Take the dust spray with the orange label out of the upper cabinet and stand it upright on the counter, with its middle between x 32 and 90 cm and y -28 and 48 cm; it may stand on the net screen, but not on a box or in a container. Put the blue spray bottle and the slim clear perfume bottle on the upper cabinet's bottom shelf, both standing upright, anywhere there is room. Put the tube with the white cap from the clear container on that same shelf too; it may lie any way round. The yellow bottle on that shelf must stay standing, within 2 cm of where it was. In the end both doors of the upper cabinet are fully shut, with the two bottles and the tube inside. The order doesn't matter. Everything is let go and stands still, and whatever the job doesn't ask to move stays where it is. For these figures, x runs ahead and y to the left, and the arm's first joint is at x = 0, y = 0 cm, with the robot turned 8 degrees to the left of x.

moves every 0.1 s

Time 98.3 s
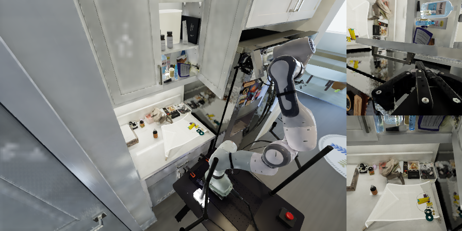C541 R596586465446554565465416541000e632645349

R495495520
R495495519
R495496519
R495496519
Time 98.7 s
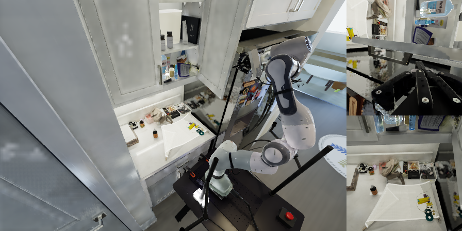C541 R594586467447554565465416541000e631644350

R496496517
R497496514
R498496512
R499495511
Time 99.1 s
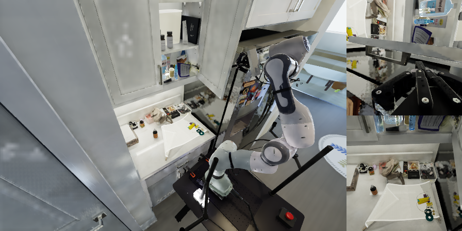C541 R593586469447554565466416541000e631644351

R499496509
R499498506
R499498503
hold
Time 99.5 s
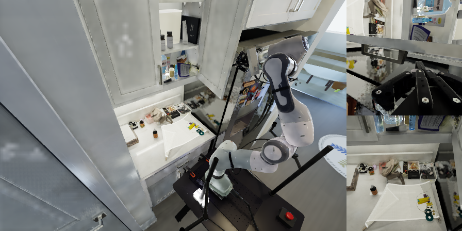C541 R593585471446553566467415541000e631643352

hold
hold
hold
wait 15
R487502496
